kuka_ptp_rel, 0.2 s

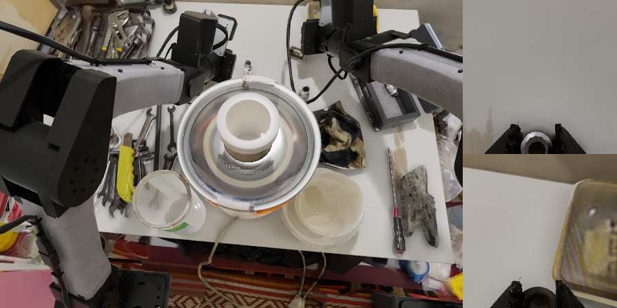R joints 24 141 104 0 0 11, 594 -44 38, 73 31 -61, 29 -95 -14, 21. L joints -17 123 72 9 0 0, 519 149 23, 71 -22 -67, -30 -95 0, 22. Camera 86 67 600, 32 7 -94, 9 -100 -4

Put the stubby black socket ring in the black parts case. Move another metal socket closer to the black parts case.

R: PTP_REL {A1 -1.22, A2 -3.75, A3 -5.80, A4 1.35, A5 0.38, A6 1.84}
R: GRIP(14.9)
L: PTP_REL {A1 0.02, A2 0.11, A3 0.18, A4 -0.15, A5 0.14, A6 -0.06}
L: GRIP(15.4)
